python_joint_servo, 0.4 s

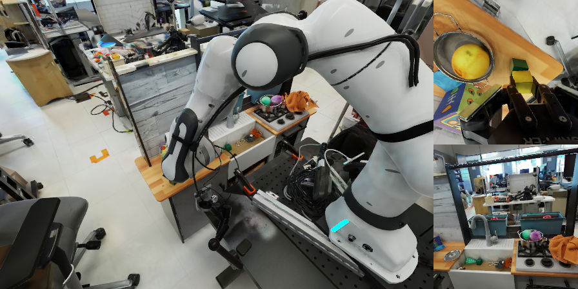R joints 29 57 3 -109 19 185 -23, 558 329 55, 25 19 -95, -57 82 1, 31. Camera -15 472 781, 60 -40 -70, -56 -83 -1
arm.servo_j([0.512, 0.988, 0.057, -1.895, 0.330, 3.223, -0.403])
arm.gripper.move(0.031)

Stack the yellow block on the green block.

arm.servo_j([0.524, 0.985, 0.045, -1.904, 0.335, 3.224, -0.405])
arm.gripper.move(0.000)
